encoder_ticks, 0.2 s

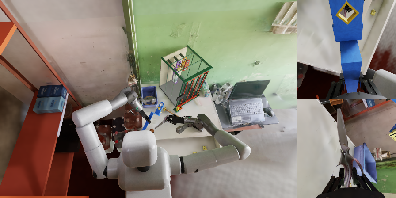R joints -71 99 38 -103 -5 -42 -3, 383 -189 83, 32 87 -37, 49 18 85, 16. L joints -134 14 132 -90 -135 59 -31, 330 -32 182, -27 -42 -86, -74 -48 47, 30. Camera -133 -25 1241, 52 -1 -85, -5 -100 -1
1245,3178,2477,879,1992,1573,2012,16,525,2204,3550,1030,515,2724,1699,30

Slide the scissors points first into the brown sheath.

1267,3182,2448,872,1986,1579,2001,0,525,2204,3550,1030,515,2724,1699,0
